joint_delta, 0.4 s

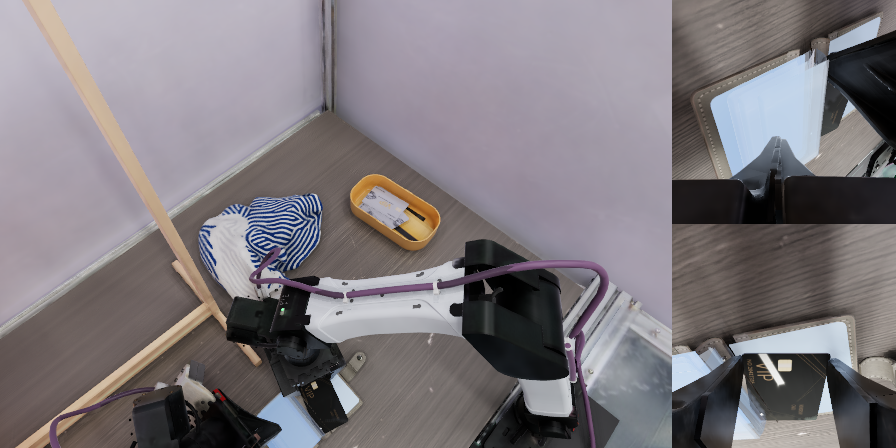R joints 33 116 82 -52 5 52, 296 -90 17, 8 -3 -100, -31 -95 0, 53. L joints -31 110 63 -14 32 -37, 286 7 31, 7 -67 -74, -7 -75 66, 0. Camera 148 6 759, 38 -39 -84, -71 -70 0

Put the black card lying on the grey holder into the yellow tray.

R483501506496491380493 L500502497490486502501
